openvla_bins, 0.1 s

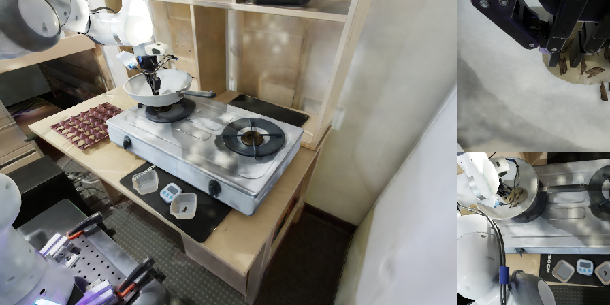R -319 -259 1008, 1 76 65, 56 53 -63, 18. Camera 624, -1 -76 -65

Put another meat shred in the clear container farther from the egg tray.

128 130 129 128 128 128 51
